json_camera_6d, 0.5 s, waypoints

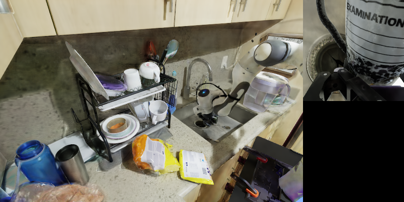R 448 168 1151, 35 64 68, 72 27 -64, 74. Camera 630, -1 -86 -51
{"arm": {"position": [0.448, 0.168, 1.151], "rotation": [0.596, -0.714, 0.368, 0.722, 0.275, -0.635], "gripper": 0.074}}

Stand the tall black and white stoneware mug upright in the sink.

{"arm": {"position": [0.552, 0.113, 1.222], "rotation": [0.375, -0.918, -0.130, 0.651, 0.361, -0.667], "gripper": 0.033}}
